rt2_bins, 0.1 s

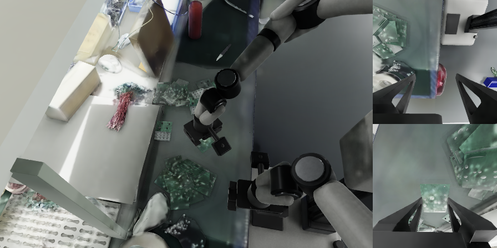R 452 -19 57, -1 1 -100, 71 70 -1, 54. L 295 192 140, -3 2 -100, -100 -4 3, 89. Camera 435 379 821, 9 -50 -86, -98 -18 0

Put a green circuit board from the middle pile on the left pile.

0 124 132 127 128 128 142 143 128 128 128 128 128 128 3
